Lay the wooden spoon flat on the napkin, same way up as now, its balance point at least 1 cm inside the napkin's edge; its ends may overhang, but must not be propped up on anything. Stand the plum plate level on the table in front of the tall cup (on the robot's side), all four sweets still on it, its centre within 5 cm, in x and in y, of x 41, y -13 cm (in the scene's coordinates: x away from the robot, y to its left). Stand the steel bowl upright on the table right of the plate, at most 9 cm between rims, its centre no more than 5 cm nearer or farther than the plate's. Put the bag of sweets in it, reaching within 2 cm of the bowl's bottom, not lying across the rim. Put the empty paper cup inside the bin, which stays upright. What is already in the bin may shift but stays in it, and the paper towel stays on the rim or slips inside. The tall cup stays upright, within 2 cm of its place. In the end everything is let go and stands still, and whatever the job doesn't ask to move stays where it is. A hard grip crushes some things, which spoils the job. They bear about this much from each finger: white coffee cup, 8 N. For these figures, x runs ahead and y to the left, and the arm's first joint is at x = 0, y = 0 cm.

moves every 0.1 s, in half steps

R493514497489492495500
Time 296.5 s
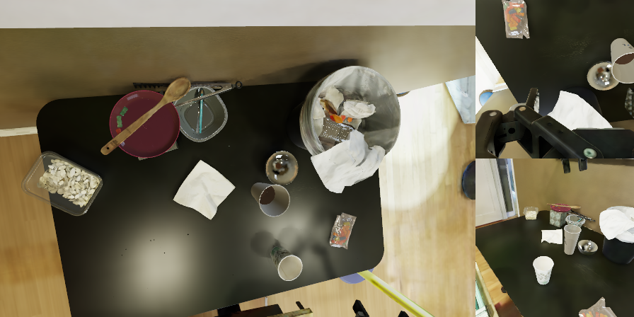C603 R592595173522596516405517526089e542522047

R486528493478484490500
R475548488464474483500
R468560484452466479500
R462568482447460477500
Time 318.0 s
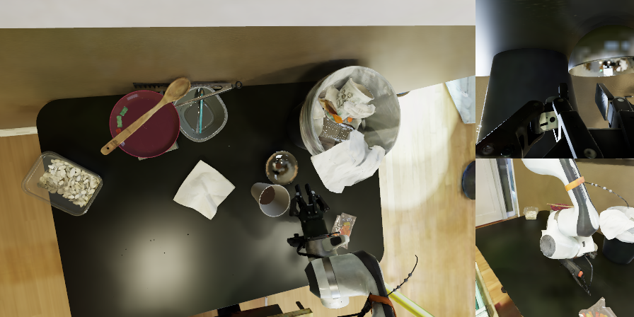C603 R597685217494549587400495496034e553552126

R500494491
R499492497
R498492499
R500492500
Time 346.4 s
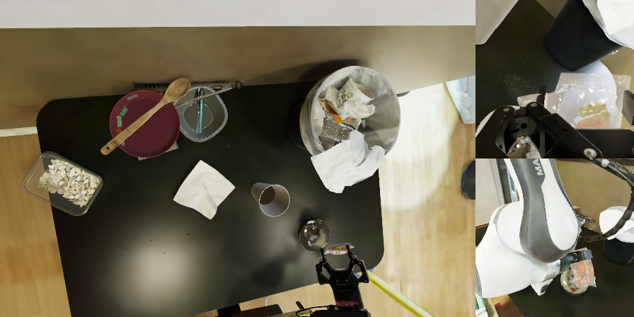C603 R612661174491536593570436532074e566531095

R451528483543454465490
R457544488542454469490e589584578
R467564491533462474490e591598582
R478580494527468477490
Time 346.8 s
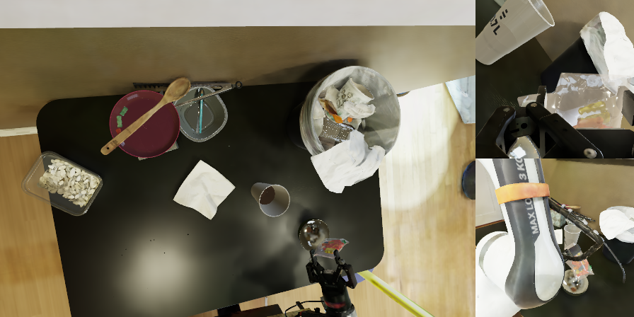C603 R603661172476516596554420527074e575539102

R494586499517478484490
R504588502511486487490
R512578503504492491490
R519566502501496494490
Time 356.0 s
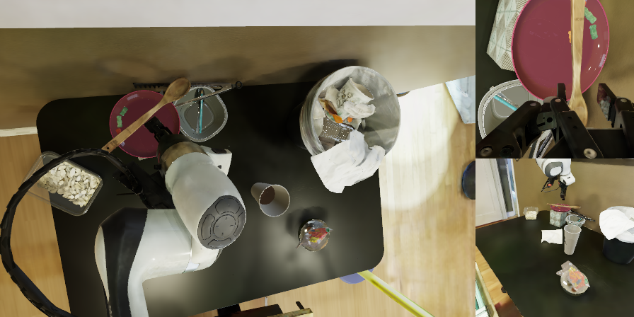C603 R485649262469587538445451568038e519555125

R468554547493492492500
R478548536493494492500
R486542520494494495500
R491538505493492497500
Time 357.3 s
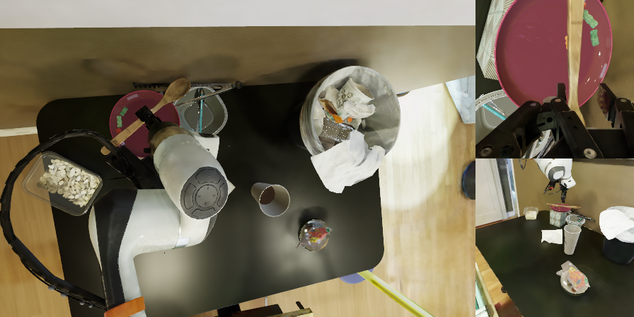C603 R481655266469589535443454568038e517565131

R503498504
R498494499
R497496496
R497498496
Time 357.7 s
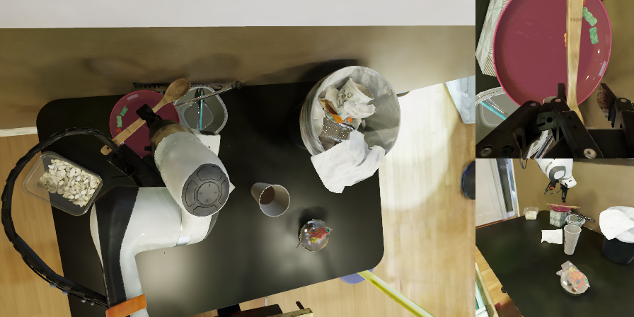C603 R481655267469589535442454567038e517565131

R498500495
R500500496
R502500496
R502500496
R502498496
R502498496
R502498496
R502498496
R502498496
R502500496
R500500496
R500498496
R488522512503500504500
R473546529507498508500
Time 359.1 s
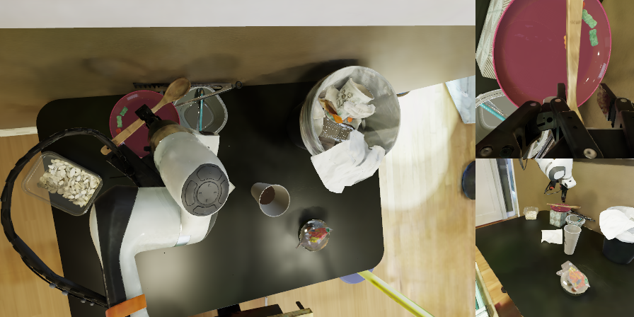C603 R480655266468588534442453567039e517566131

R465570541510498507500
R463586553510500507500
R466582557510504507500
R469570556510506507500
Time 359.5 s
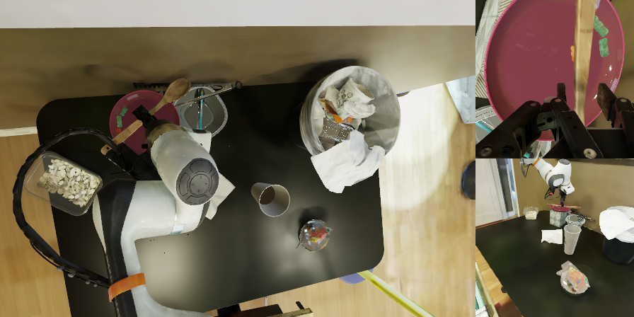C603 R477666268467588535442452566039e517573135

R474550550506504505500
R479536543505504504500
R486520533503504504500
R492510521504504502500
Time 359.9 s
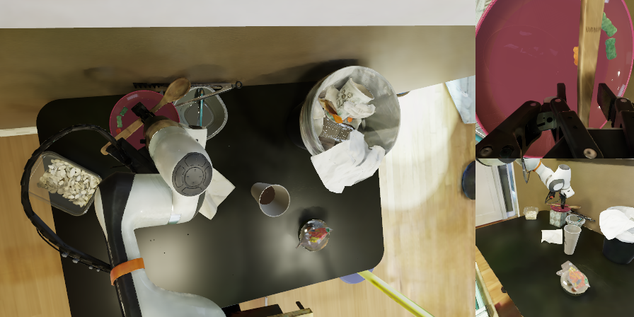C603 R475671271467587536442451565039e516580137

R495506515
R493504514
R493504514
R493504514
R493504514
R493504514
R493504514
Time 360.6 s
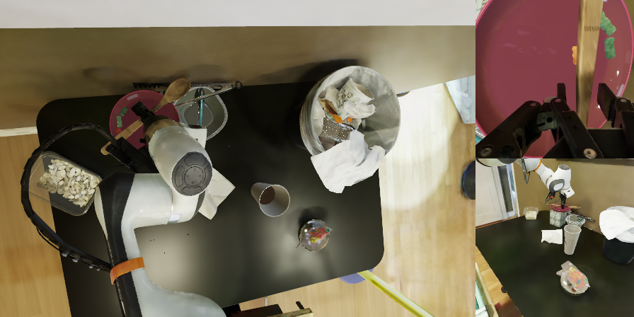C603 R475671272467587536442451565039e516580137

R494506513
R496506509
R497506505
R498502504
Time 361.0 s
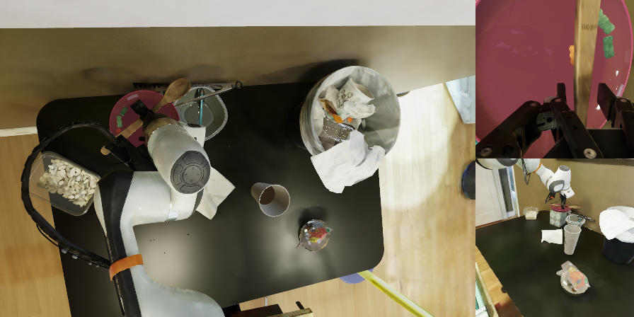C603 R474672273467587537443450566039e515582137

hold
hold
hold
hold
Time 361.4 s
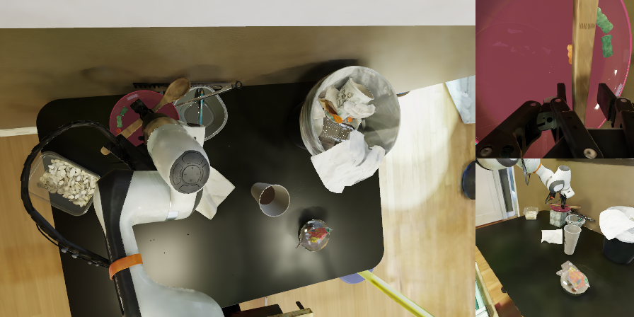C603 R474672273467587537443450566039e515583137

hold
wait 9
R502500496500500500462
R502498496500500500462
R502500496500500500465
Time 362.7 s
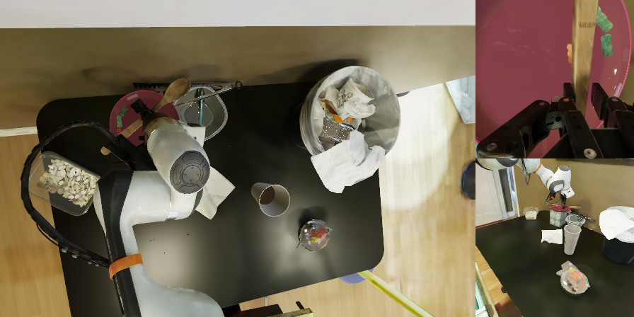C603 R474672273467587538443450565021e515583137

R500500496498500499475
R500498496498500499484
R500498496498500499484
R500498496498500499484
R500498496
R500498496
R500498496
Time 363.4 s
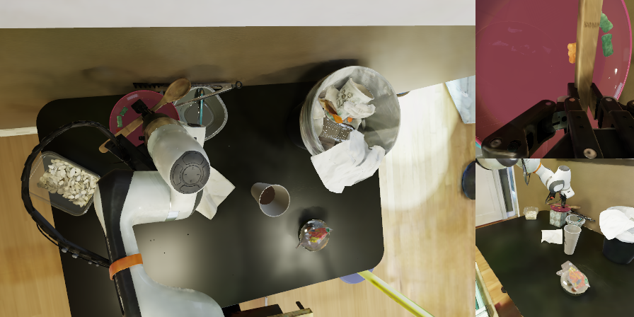C603 R474672273467587538444450566016e515583137

hold
hold
hold
hold
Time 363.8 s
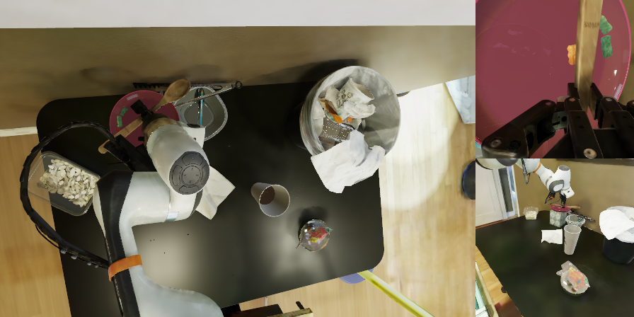C603 R474672273467587537444450566016e515582137

hold
hold
R507474490497498496490
R512446479496500494490
R520424463498500495490
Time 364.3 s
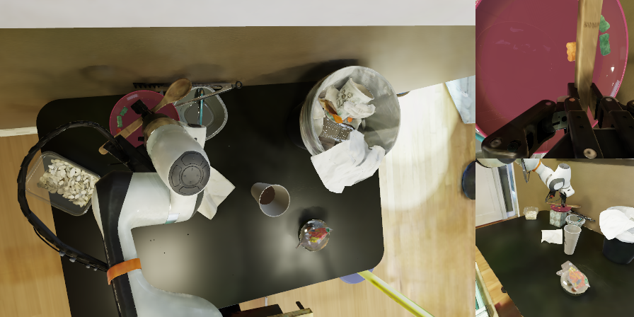C603 R475668272468587537443451566016e515579136

R528412447502498496490
R538442407498498499490
R548474374
R562506344496496498490
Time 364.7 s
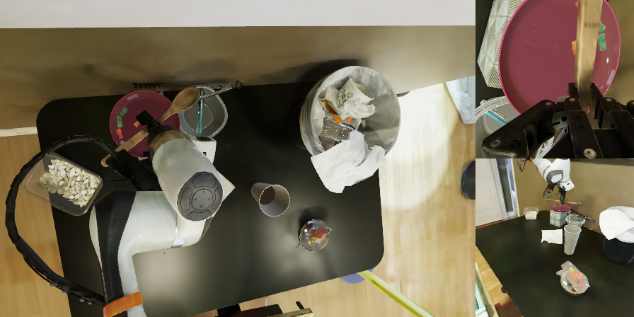C603 R481660262470588535443453568016e516563129

R568524322496496498490
R575528312497496496490
R579524309497496496490
R580522312498496495490
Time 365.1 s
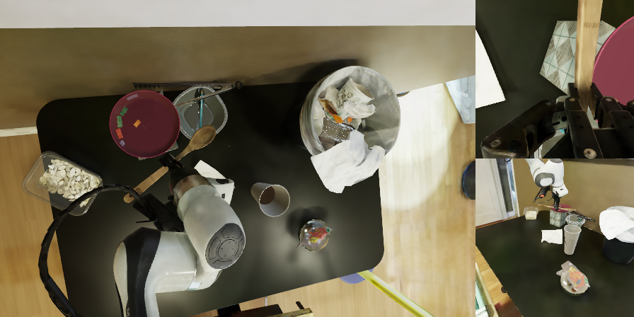C603 R492666237471591531442458570016e520547119

R582520317498496495490
R574528338501496494490
R569538358503496495490
R555564396503496495490
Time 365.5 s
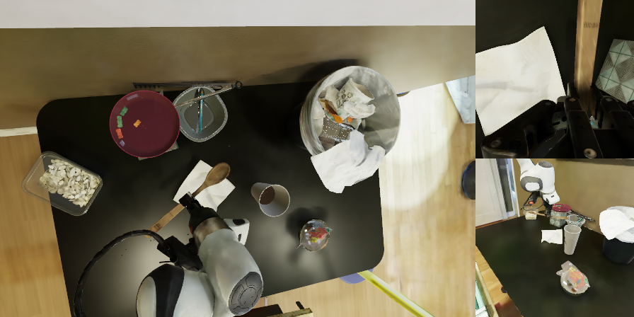C603 R503673211473593527441462572016e526538111

R546586429503496493490
R529606476507498495490e529548568
R514622513508498497490e535578597
R507622532508498497490
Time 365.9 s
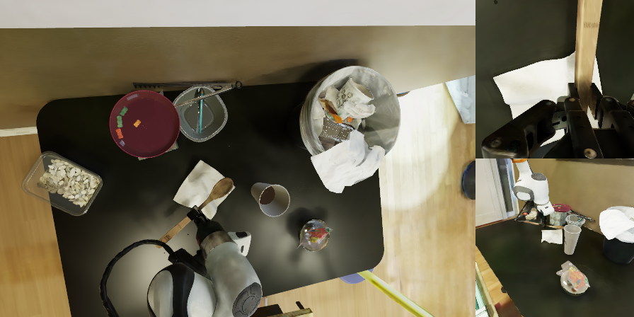C603 R507687200475593526440464571016e529541115

R503618544507500499490
R501598549509502500490
R497578552509502500490
R496556549508502502490
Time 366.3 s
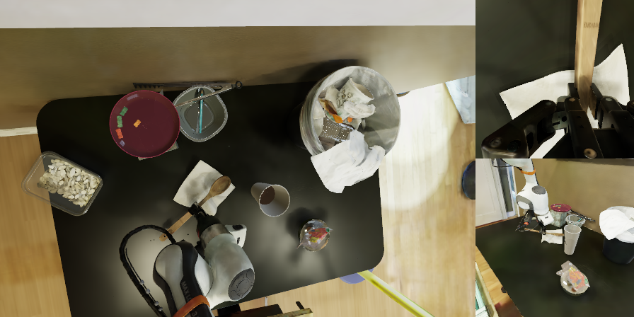C603 R508701200475593525439465571016e534550125

R497542547508502502490
R499524539506502501490
R500512531
R500506531
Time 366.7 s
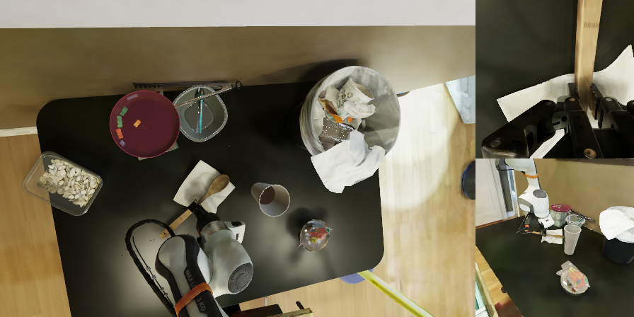C603 R508704201474593525439464571016e535553128

R500502531
R500502531
R500502531
R500502531
R500502531
R500504527
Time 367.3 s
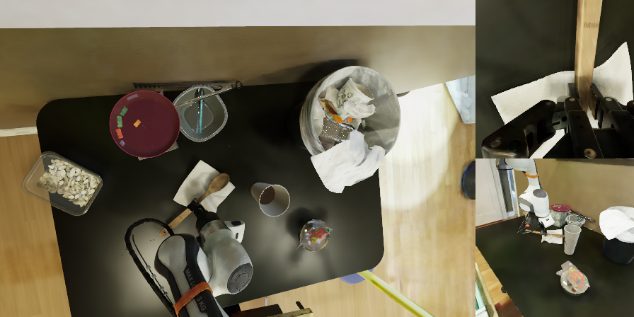C603 R507703203475593527439463570016e535554128

R501508521
R503510512
R502508505
hold
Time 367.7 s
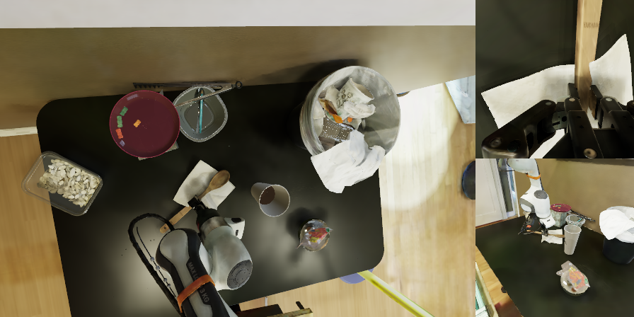C603 R508705205475593528440462570016e536556130

hold
R499496497
R499494497
R501496498
R501496498
R501496498
R501496498
R501496498
R501496498
R501496498
R501496498
R502496496
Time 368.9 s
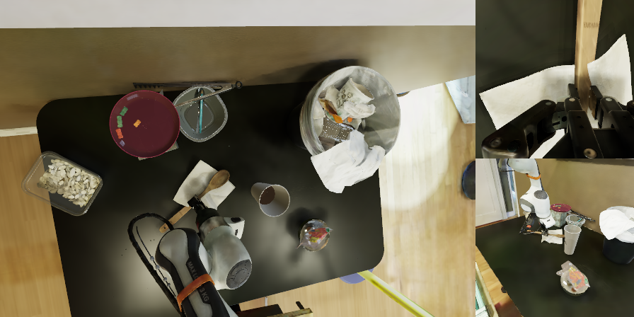C603 R508705205475593528440462570016e536556130

R502498496
R500498496
R501500494
R501500494
R501500494498498499514e489494495
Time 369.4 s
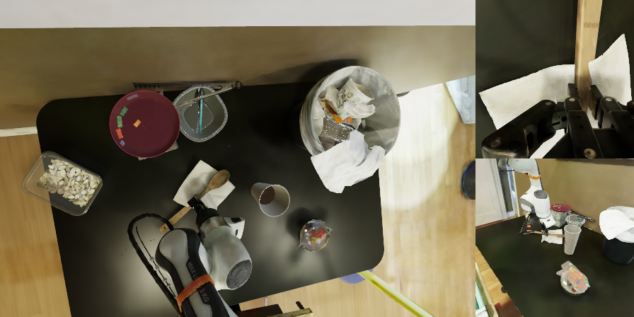C603 R508705205475593528440462570016e536556130

R500500496498498499514
R497498496498498499514
R495498497497500501506
R495500497
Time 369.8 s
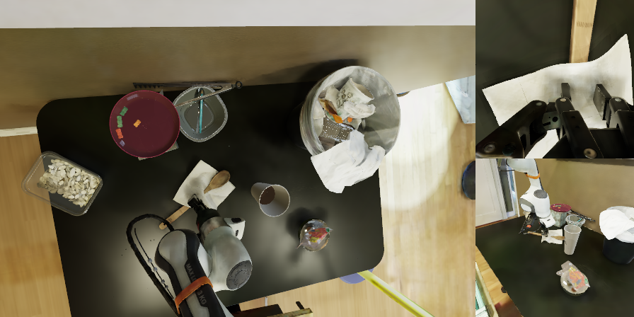C603 R508704205476593528439463570030e535555129

R496500498
hold
hold
hold
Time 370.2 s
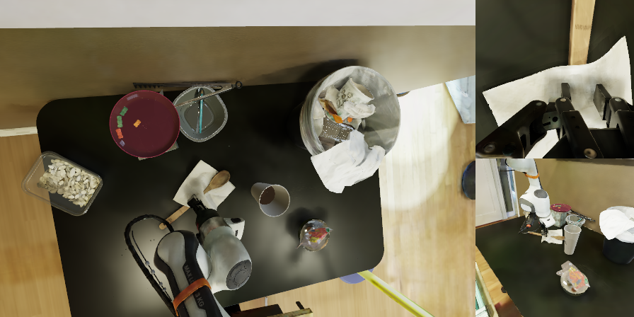C603 R508704205475593527439463571030e534555129

hold
hold
hold
R500472496
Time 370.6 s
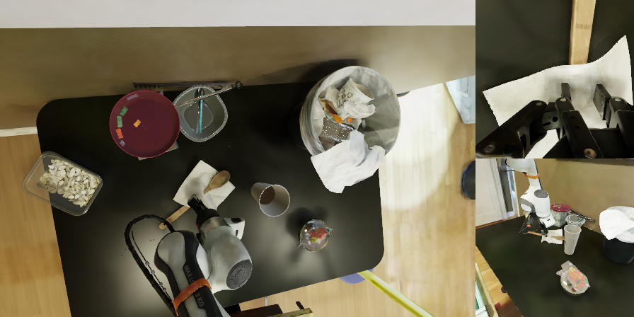C603 R508704205475593527439463571030e533554128

R500442491498498499500
R495394493500490496500
R489354495502484492500
R474346499504468482500
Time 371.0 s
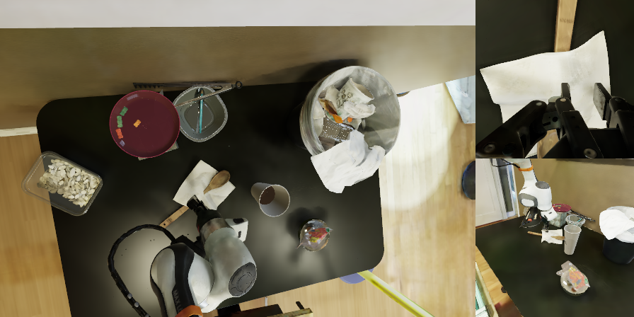C603 R508692206477594526434465566030e529546120

R464352500507454477500
R456388508507446472500
R456420521508440470500
R460452532509436467500
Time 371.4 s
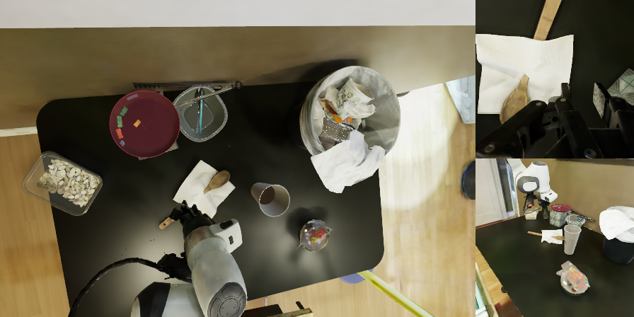C603 R501673207483596523414474544030e523536107

R464472543510432465500
R460480550510432465500
R456480554510430465500
R453480560510428465500
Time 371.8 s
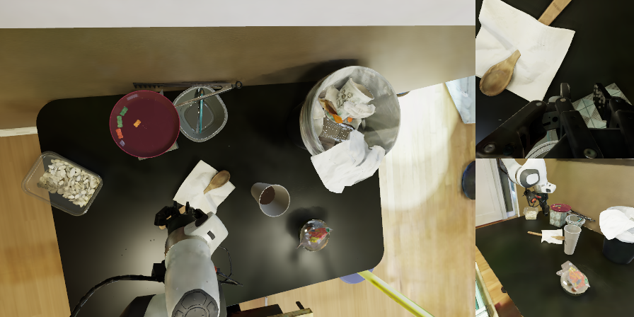C603 R496668210492597523401489512030e520536105

R452482561510428465500
R450482562510428465500
R450482562511426463500
R448482561511426463500
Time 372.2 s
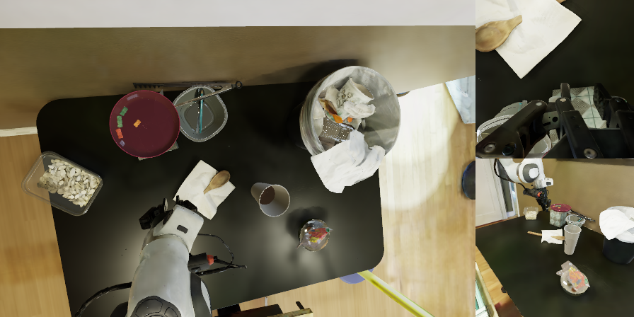C603 R490664214501597526403507479030e516537105

R446482561510426465500
R445480562510426465500
R445480562508426464500
R444480562509426462500
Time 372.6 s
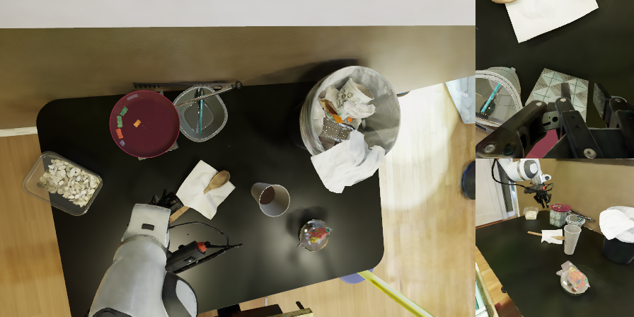C603 R484660219508595531418524448030e513538105

R442480561509424462500
R437482561508424464500e476530526
R435484562508424464500
R432488563507428468500
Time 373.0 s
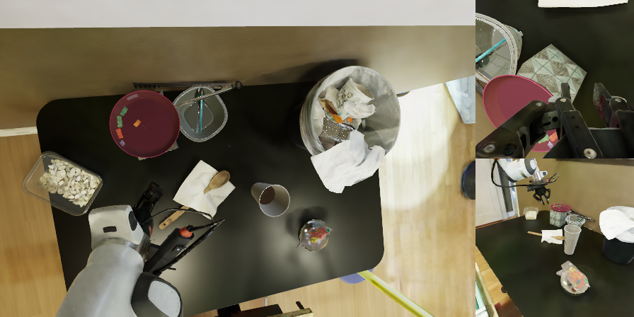C603 R478656223513591539445539426030e511540105

R428492565508430470500
R433500565507440477500
R438508568507448481500
R447516568504460487500
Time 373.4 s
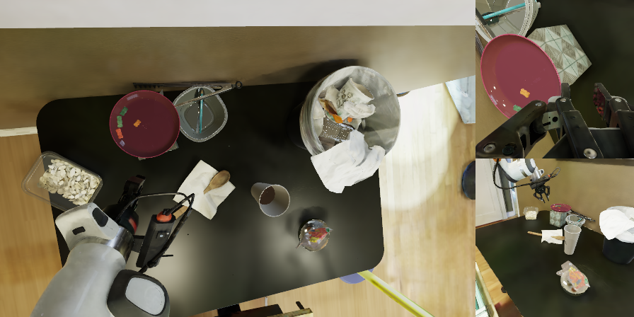C603 R472655229513589544471546416030e509542107

R452520568504466491500
R457524561502476496500
R460524554501482498500
R468518538500488500500
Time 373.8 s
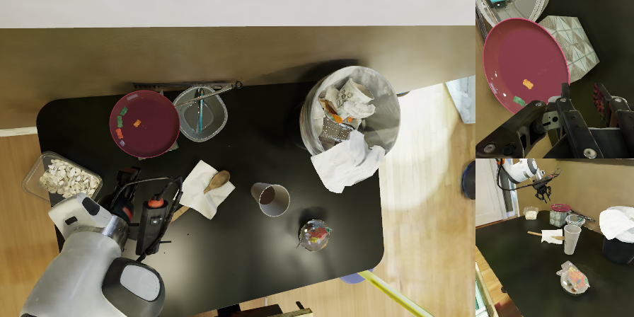C603 R470656233513588546479547414030e508546110

R474512525502490501500
R475510519502490501500
R473508518501490503500
R473508518501490503500
R473508518501490503500
R473508518501490503500
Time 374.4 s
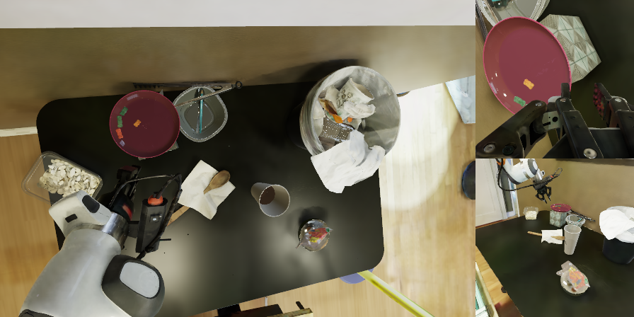C603 R470657234513588546479547414030e507547111

R473508518501490503500
R478508518501492503500
R483508516
R489506513
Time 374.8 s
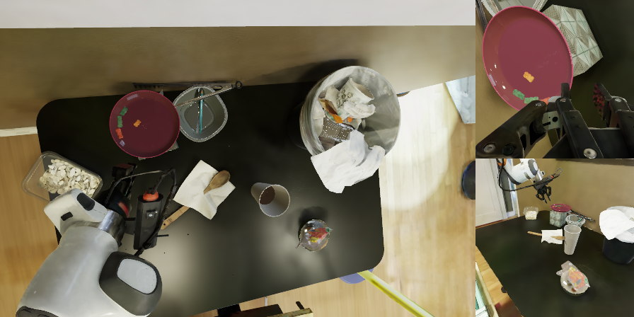C603 R467657236511588546482548414030e507548112

R494504508
R496500503
hold
R498498495
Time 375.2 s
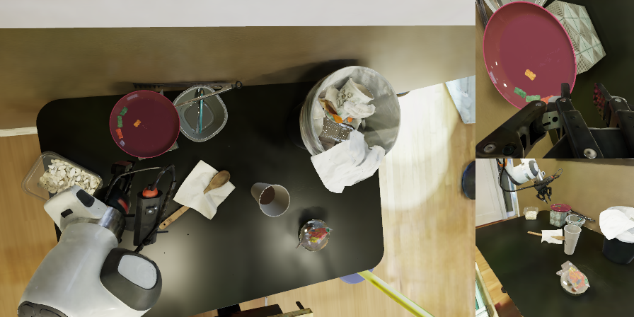C603 R467658237510588547482548414030e507549113

R500498496
R501498494
R501498494
R503498495
R503498495
R503498495
R503498495
R503498495
R503498495
R503498495
R503498495
R503498495
R501524512
R499552529499498502500
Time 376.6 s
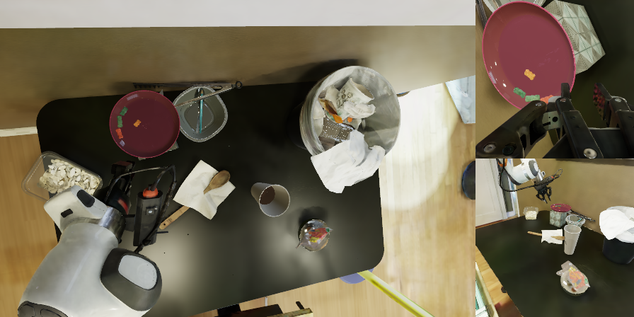C603 R467658236510588546482547414030e507549114

R502574541
R505590554
R503584559
R496572558
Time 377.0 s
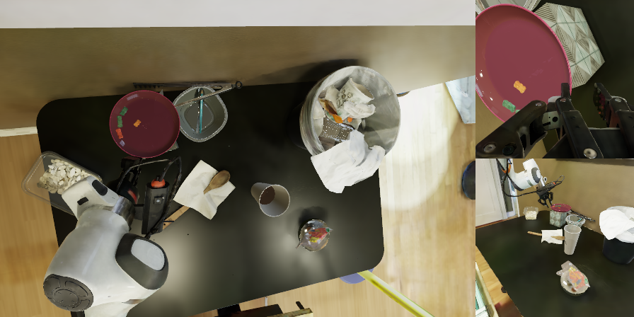C603 R469669239510589545482546413030e506554118

R491554551
R489540546
R493524532
R498512521503502499500
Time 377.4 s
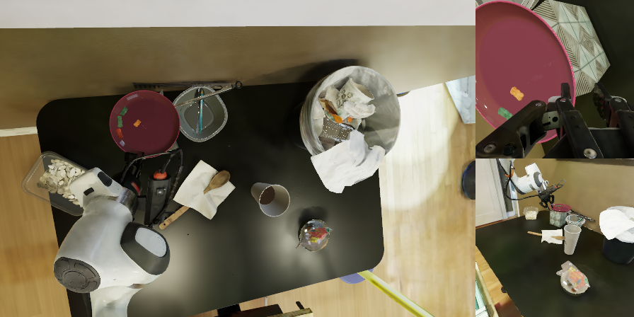C603 R469673242510589545482546413030e505559121

R500508518
R498508517
R498508517
R498508517
R498508517
R498508517
R498508517
R499508515
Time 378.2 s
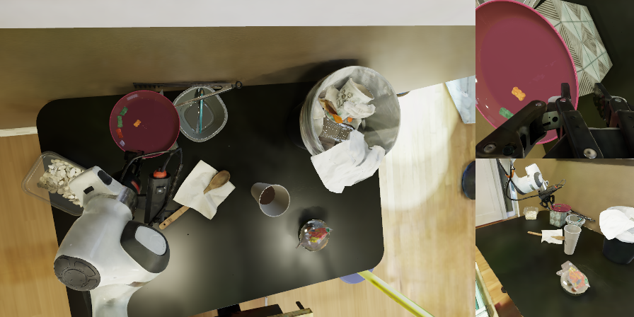C603 R469674243510588546482547413030e504560121

R499506511
R501504507
hold
hold
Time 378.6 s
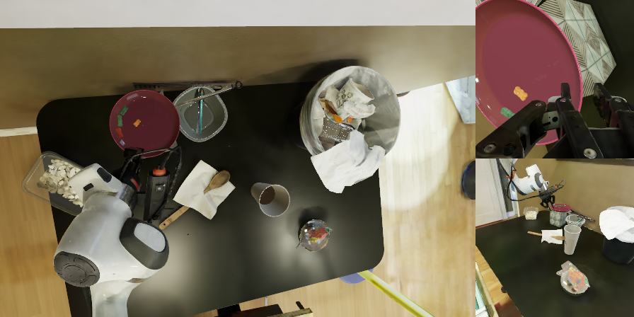C603 R469674245510588547482548414030e504561122

R504502497
R502502496
R502500496
R502500496
R502500496
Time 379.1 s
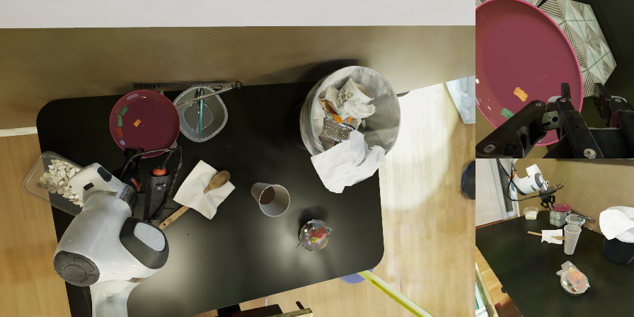C603 R469674245510588546481548414030e504561122

R502500496
R502500496
R502500496
R502500496
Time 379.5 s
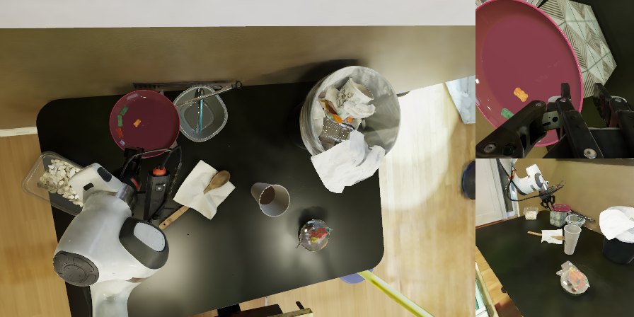C603 R469674245511588546482548414030e504561122

R502500496
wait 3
R502500496500500500470
R502500496500500500470
R502500496500500500474
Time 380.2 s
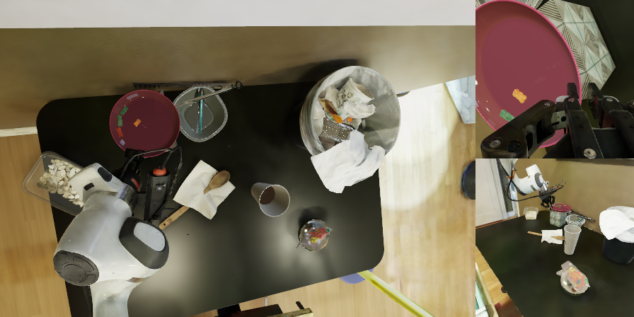C603 R470675244511588546482547414013e504561122

R499498497500498500483
R496496498500498500493
R496496498
R496496498
